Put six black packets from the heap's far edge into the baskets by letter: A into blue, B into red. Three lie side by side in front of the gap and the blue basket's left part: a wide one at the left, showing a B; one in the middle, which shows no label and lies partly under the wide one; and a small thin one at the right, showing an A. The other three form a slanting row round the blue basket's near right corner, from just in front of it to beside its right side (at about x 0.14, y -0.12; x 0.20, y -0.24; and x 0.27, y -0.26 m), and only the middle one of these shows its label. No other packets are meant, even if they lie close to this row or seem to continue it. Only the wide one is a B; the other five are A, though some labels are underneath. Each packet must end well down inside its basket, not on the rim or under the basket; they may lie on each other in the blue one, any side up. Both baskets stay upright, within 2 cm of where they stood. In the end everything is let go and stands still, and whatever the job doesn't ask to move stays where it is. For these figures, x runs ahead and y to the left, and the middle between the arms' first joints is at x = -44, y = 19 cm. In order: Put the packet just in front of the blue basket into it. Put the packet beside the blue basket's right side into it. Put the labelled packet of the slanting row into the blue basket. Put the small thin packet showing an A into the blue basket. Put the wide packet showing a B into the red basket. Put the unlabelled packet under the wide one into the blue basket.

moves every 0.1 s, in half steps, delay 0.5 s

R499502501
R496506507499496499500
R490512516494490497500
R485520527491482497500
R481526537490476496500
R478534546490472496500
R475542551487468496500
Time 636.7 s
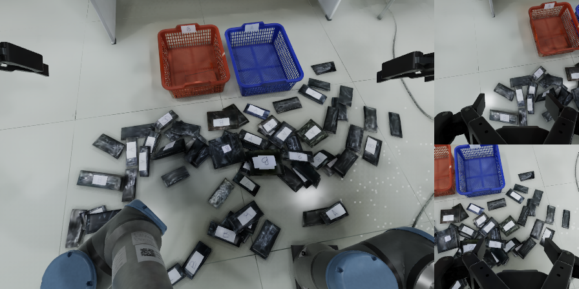C565 R591586322501588547600498501087 L407582320497587549600502503088

R475550557486464497500
R474558564484460499500
R476566568486456500500
R477574572487454502500
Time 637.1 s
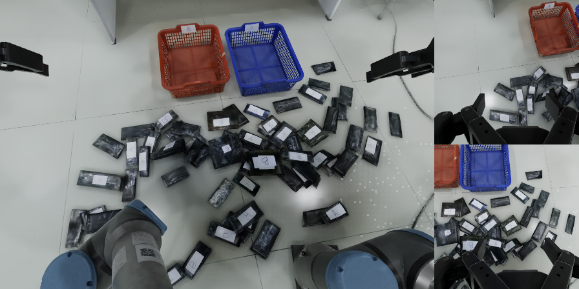C565 R588590327498591542599496513087 L407582320497587549600502503088

R481582574490452504500
R484588577490450507500
R487594577492450509500
R491600575495450511500
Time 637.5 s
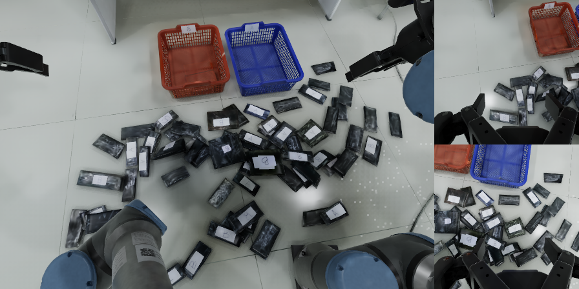C565 R584600337491594533593497536087 L407582320497587549600502503088

R494606572497450514500
R500610569500452517500
R504612565502452518500
R508614558503456520500
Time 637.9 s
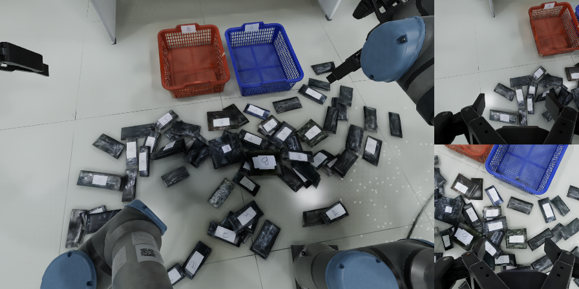C565 R580615351480596521578503562087 L407582320497587549600502503088

R511612552507458521500
R512610548510462521500
R515606542512464520500
R516602535512468520500
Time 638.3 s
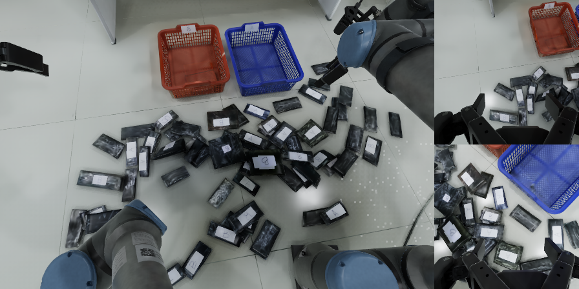C565 R579634363466593511555510583087 L407582320497587549600502503088

R517596528512472520500
R517588522513476518500
R514578520513478515500
R514566514512482514500
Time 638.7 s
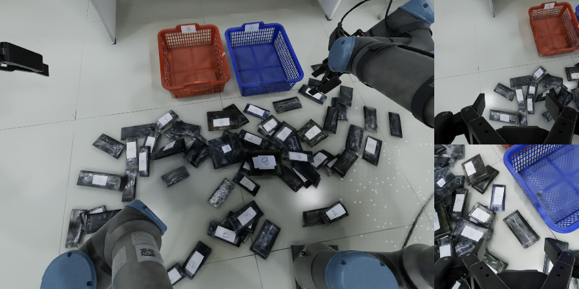C565 R581654373452588505530511595087 L407582320497587549600502503088

R511554511510486513500
R510540507507492510500
R506524506504496504500
R503510503
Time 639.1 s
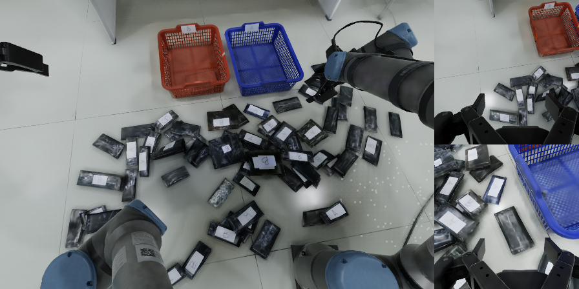C565 R584670378442581502512506599087 L407582320497587549600502503088

hold
hold
hold
hold
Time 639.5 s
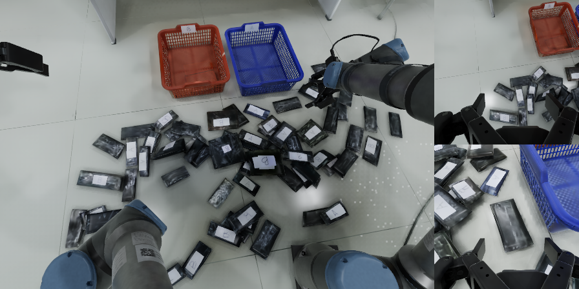C565 R586679379436577502503501600087 L407582320497587549600502503088

R493510502
R484520502
R477526503
R483520503
R483518503
R483520500
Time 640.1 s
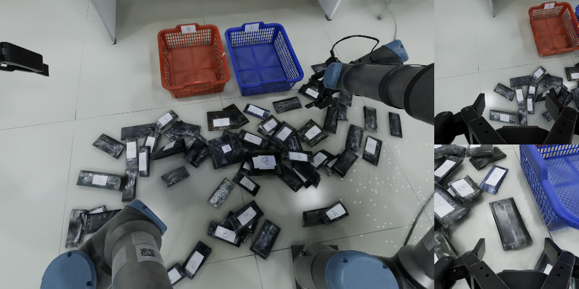C565 R586680380436577502503500600087 L407582320497587549600502503088

R484516499
R487514499
R487514499
R489514500
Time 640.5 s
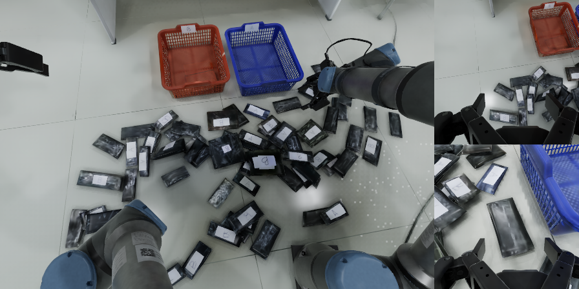C565 R583684380436577502503500600087 L407582320497587549600502503088

R492510500
R497504500500500500460
R497500500501500501460
R500500500500500500460
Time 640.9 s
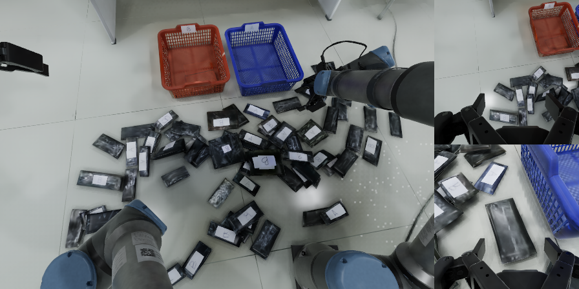C565 R580687380436577502503500600087 L407582320497587549600502503088

R500500500500500500460
R503500500500500500460
R501500499500500500460
R500500500500500500460
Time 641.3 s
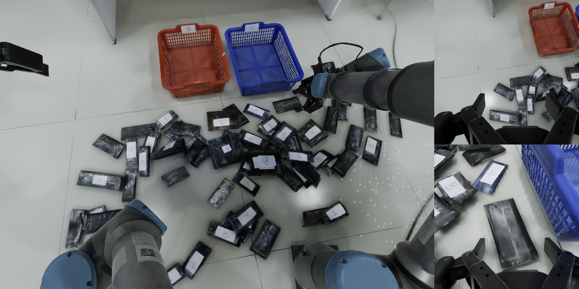C565 R579688380436577502503500600079 L407582320497587549600502503088

R500500500500500500460
hold
hold
hold
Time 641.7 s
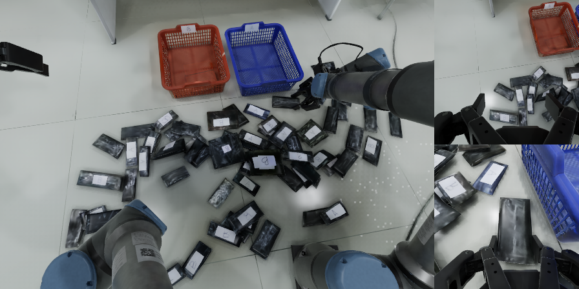C565 R579688380436577502503500600054 L407582320497587549600502503088

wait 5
R510480496
R520458491
R535422484
R544402484
R549388481
R549390481
R539388491500516500490
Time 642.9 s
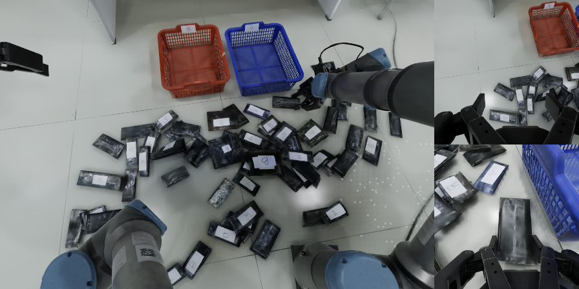C565 R580687380436577502503500600054 L407582320497587549600502503088

R533386501500532500490
R507386524500546500490
R491390538503546500490
R463406561503546500490
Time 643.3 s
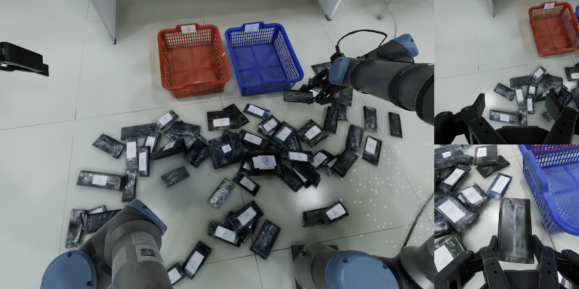C565 R587670376436577501503501600054 L407582320497587549600502503088

R452418570500546500490
R442430577500546500490
R442430577500546500490
R439430580501546499490
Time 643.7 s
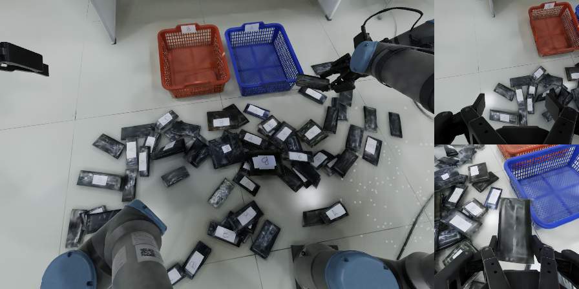C565 R592651378437577514522501597054 L407582320497587549600502503088

R439430580500546500490
R461452552500530500490
R483476523501512501490
R500494500
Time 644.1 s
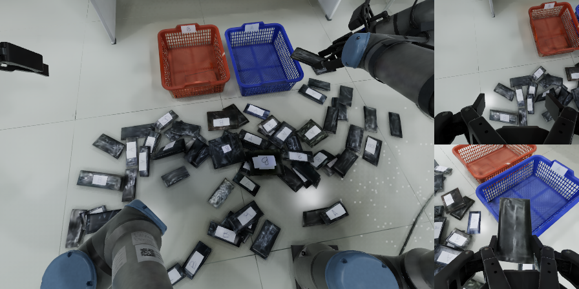C565 R583637390444577531549500587054 L407582320497587549600502503088

R500496500
hold
hold
hold
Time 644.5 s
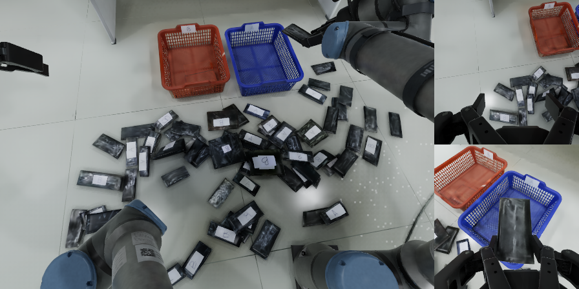C565 R574627402453577543568500573054 L407582320497587549600502503088

R495510514
R475548551500504500490
R449604598499508499490
R421660633499514499490
R403698643499514499490
R393718630500516500490
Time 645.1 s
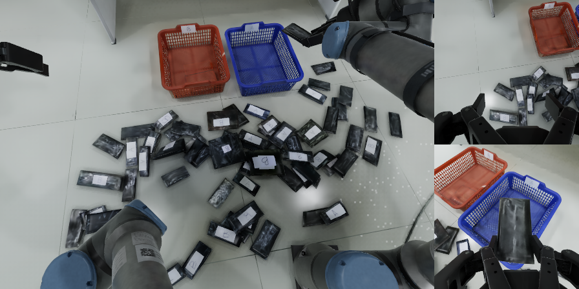C565 R574627402453577544568500573054 L407582320497587549600502503088

R395714605500514500490
R412684573500512500490
R440626542499508501490
R472560517
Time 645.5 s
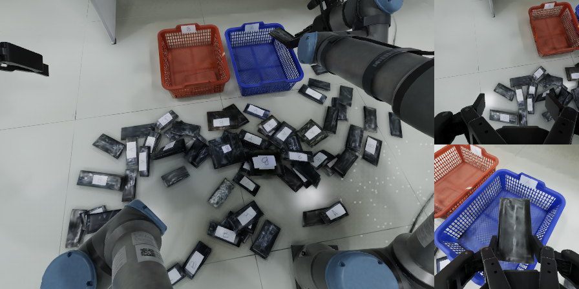C565 R565646419456577546572500569054 L407582320497587549600502503088

R492518503
hold
hold
hold
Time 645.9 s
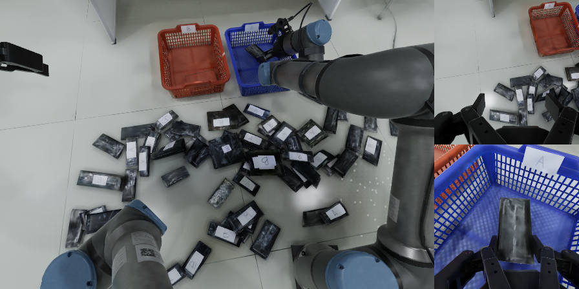C565 R548681437460577550578500563054 L407582320497587549600502503088

R500508500500500500517
R500512500500500500517
R500510500500500500517
R500506500500500500514
R500478500
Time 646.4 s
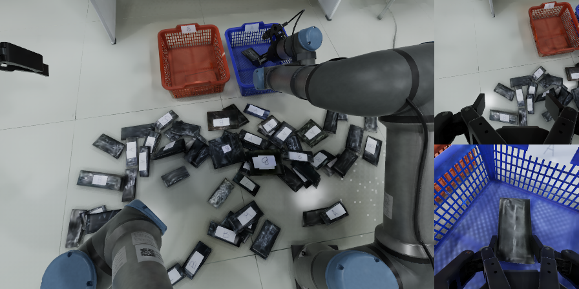C565 R546685438460577550578500562054 L407582320497587549600502503088

R500454500
R520416488491488492500
R539398480481478482500
R572396466476470476490
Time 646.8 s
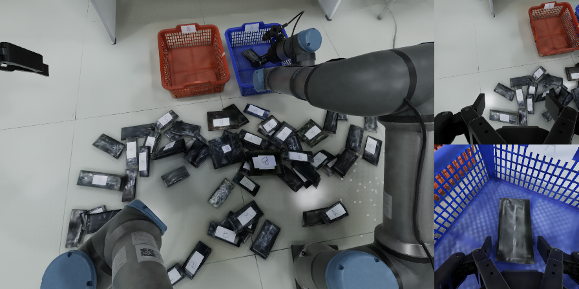C565 R546687438460577550578500562071 L407582320497587549600502503088

R589412460476470476490
R601424453477470475490
R600424455478470473500
R600424455481472471500
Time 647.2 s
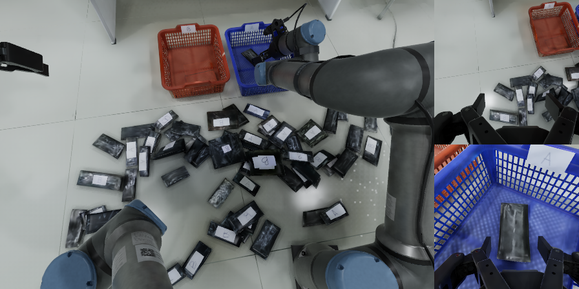C565 R547678437460579546576500565071 L407582320497587549600502503088

R603424455483470472500
R601424453484470471500
R601424453484470471500
R565450471490482479500
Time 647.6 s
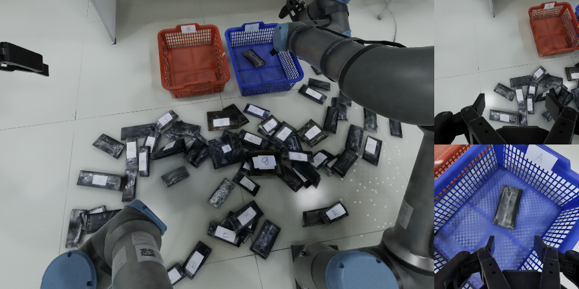C565 R563663430467591526563501578061 L407582320497587549600502503088

R530474487496492490500
R500496500
hold
hold
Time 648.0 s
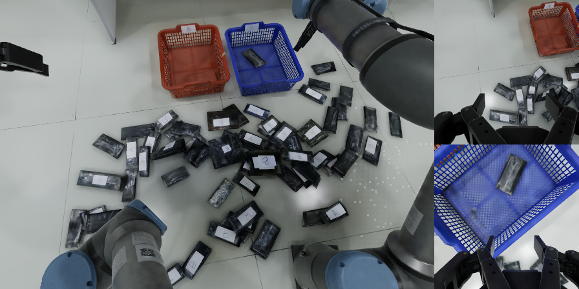C565 R581650421481598510547500588061 L407582320497587549600502503088

hold
hold
R544546489500496494500
R638646455496488485500
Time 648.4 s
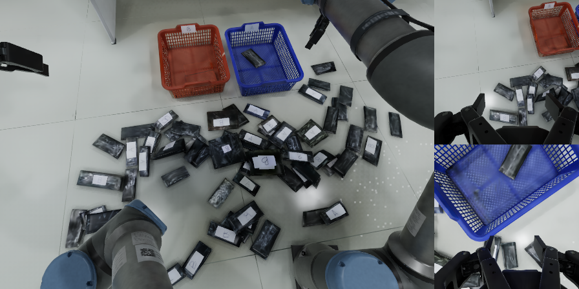C565 R587646419487599506542500591061 L407582320497587549600502503088

R721734408491478475500
R666678421490484482500
R608620432493488487500
R539544474497496497500
R532538475
R501504499
R500506497
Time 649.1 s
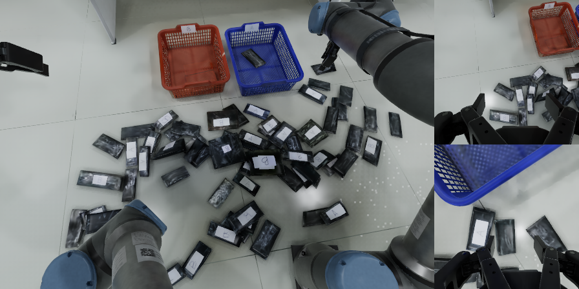C565 R611671409496600502534499594061 L407582320497587549600502503088

R501506499
R501504499
R501504499
hold
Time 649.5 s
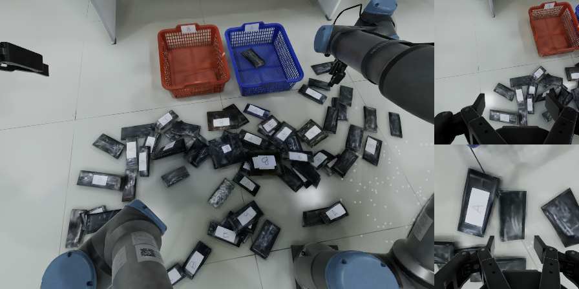C565 R620680404500600500531500595061 L407582320497587549600502503088

hold
R499514499
R499524499
R499524499
R499524499
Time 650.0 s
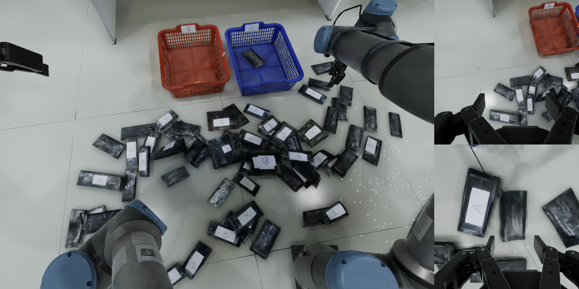C565 R620681404499600500531500595061 L407582320497587549600502503088

R499528499
R499522499
R499518501
R499518501
R499518501
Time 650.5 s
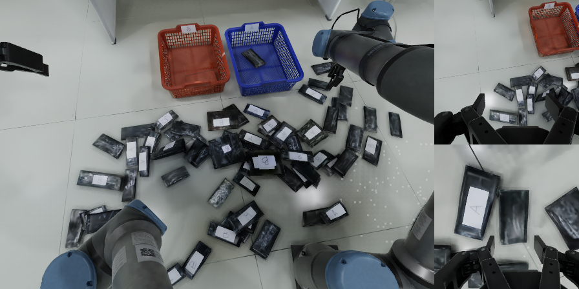C565 R620684403499600500531500595061 L407582320497587549600502503088

R499512499
R499504499500502500460
R500504500500502500460
R499500501500500500460
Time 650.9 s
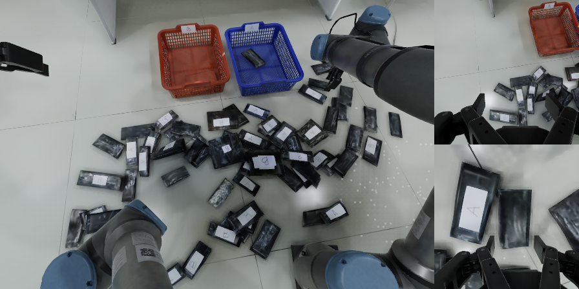C565 R620688403499600500531500595061 L407582320497587549600502503088

R499500501500500500460
R499500501500500500460
R499500501500500500460
R499500501500500500460
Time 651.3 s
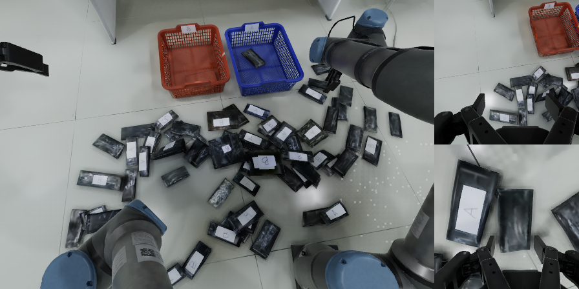C565 R620690403499600500531500595053 L407582320497587549600502503088

hold
hold
hold
hold
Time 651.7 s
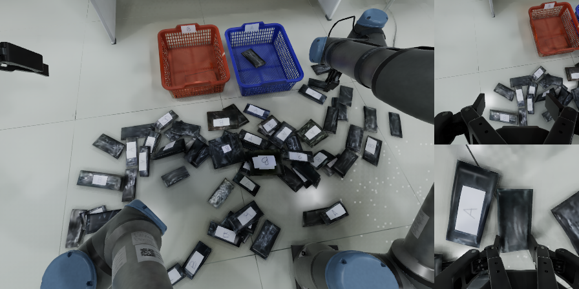C565 R620690403499600500532500595043 L407582320497587549600502503088

hold
hold
hold
hold
